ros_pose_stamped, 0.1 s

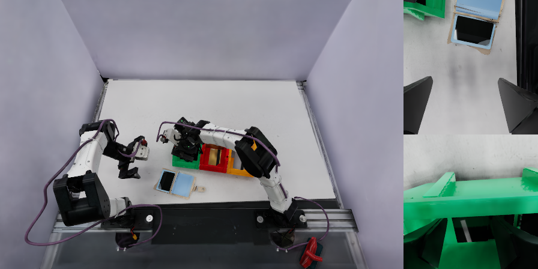R 291 74 20, 10 38 -92, 98 -22 2, 60. L 183 252 137, -3 -68 -74, -100 5 0, 90. Camera -169 17 957, 52 -1 -86, 0 -100 1
right_pose: {position: {x: 0.2912, y: 0.0745, z: 0.0197}, orientation: {x: -0.764, y: -0.612, z: -0.162, w: 0.120}}
right_gripper: {position: 0.0600}
left_pose: {position: {x: 0.1825, y: 0.2524, z: 0.1370}, orientation: {x: 0.642, y: -0.675, z: 0.251, w: 0.264}}
left_gripper: {position: 0.0896}

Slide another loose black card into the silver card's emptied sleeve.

right_pose: {position: {x: 0.2878, y: 0.0725, z: 0.0177}, orientation: {x: -0.766, y: -0.613, z: -0.153, w: 0.123}}
right_gripper: {position: 0.0554}
left_pose: {position: {x: 0.1826, y: 0.2526, z: 0.1369}, orientation: {x: 0.642, y: -0.675, z: 0.251, w: 0.264}}
left_gripper: {position: 0.0892}
